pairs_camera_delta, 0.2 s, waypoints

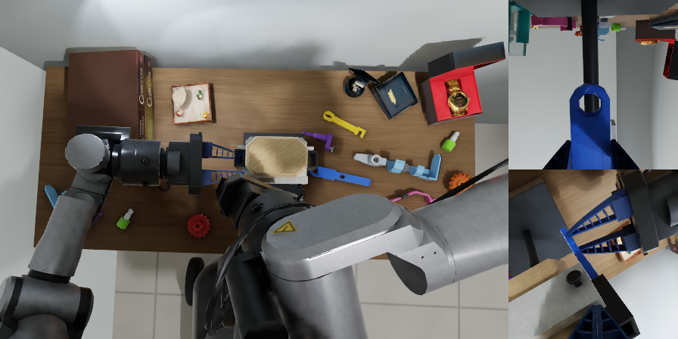R -8 17 547, -21 -27 94, -88 -36 -30, 0. L -29 -9 707, 98 4 21, 3 -100 6, 25. Camera 858, -4 -6 -100

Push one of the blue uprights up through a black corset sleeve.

R: position x=+1 y=-1 z=+0 rotation rx=+0.0 ry=+0.0 rz=-0.2 | L: rotation rx=+0.0 ry=-0.1 rz=+0.0 grip=-14
